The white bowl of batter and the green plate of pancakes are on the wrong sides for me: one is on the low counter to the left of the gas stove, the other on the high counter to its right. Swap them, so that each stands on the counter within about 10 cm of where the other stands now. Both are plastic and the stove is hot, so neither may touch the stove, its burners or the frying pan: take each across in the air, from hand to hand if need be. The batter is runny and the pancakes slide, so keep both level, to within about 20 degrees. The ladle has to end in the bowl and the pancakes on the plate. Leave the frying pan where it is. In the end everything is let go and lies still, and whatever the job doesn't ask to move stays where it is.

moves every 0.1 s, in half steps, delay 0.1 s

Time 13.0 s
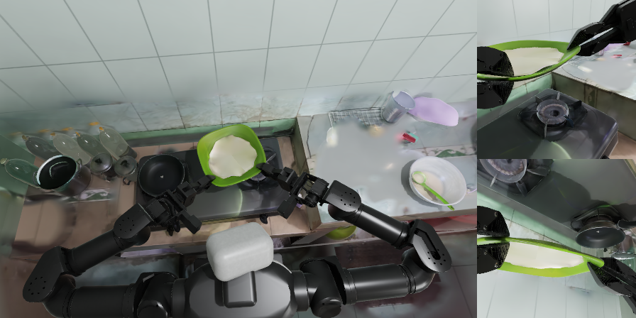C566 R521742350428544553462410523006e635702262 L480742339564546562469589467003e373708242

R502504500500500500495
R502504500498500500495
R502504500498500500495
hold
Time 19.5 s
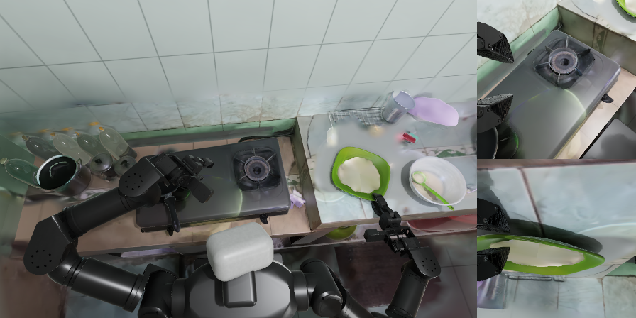C566 R656792337491546588492411545020e620745213 L474730340530590531437543435044e387676266

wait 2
R503492476
R506484450
R515460425498502502500
R518440417496504502500
R559432425482524503500
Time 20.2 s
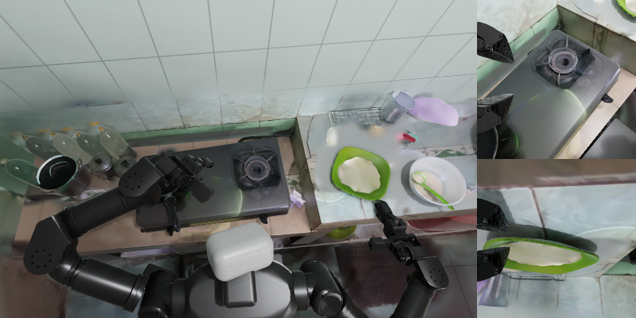C566 R657787326490547588493412546020e619741207 L474730340530590531437543435044e387676266

R591438434464540508500
R602438459458546510507
R605442481454548508507
R595444510456546508514
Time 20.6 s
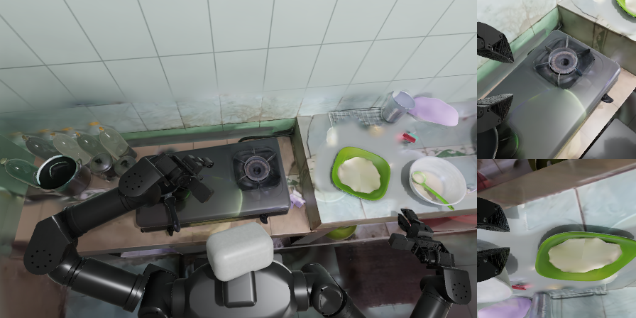C566 R677776314511568572516427567023e620731202 L474730340530590531437543435044e387676266

R589442530460544508511
R576452539466538508515
R568458539470532507511
R551472530476524505507
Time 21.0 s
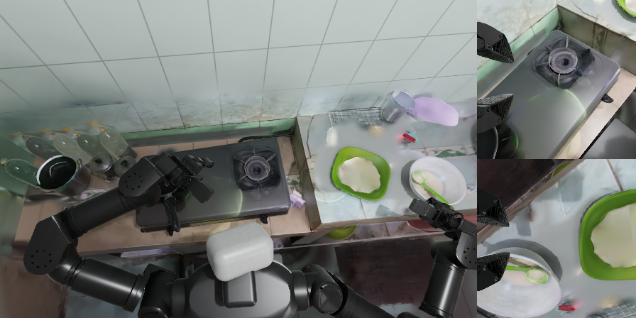C566 R695766319525586544542449575039e632720217 L474730340530590531437543435044e387676266

R541476526484520503500
R525490511492510502500
R508496504
R502502496
